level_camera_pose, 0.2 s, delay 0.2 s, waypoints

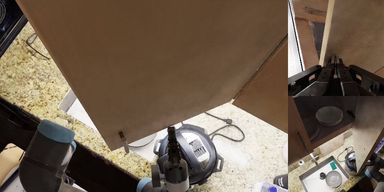R 84 1076 216, -12 -62 78, 2 -79 -62, 1. Camera 1825, 0 95 30, 100 0 0
R521769304488438578502421438001

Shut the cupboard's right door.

R519769311489438577502422437000
